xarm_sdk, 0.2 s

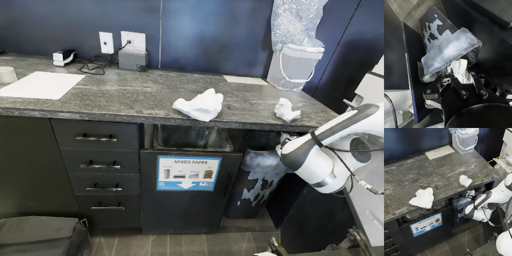R 612 -144 -133, 76 -7 -65, 42 81 40, 39. Camera 11 394 344, 83 -14 -54, -9 -99 12
arm.set_servo_cartesian([611.6, -144.1, -132.9, 148.0, 40.5, 130.6])
arm.set_gripper_position(375)

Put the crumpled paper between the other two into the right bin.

arm.set_servo_cartesian([658.1, -154.8, -144.0, 139.8, 44.3, 124.1])
arm.set_gripper_position(0)
